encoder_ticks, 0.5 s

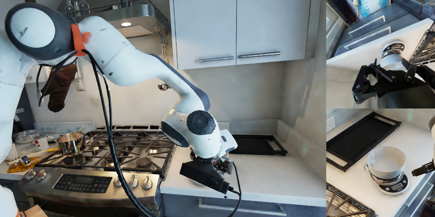R joints -27 26 -7 -116 77 145 -102, 589 -315 121, 61 20 -77, -11 98 17, 89. Camera 14 -577 523, 74 63 -23, 63 -77 -9
1736,2339,1970,728,2922,3698,893,89

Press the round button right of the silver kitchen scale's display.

1737,2315,1963,706,2889,3681,924,89
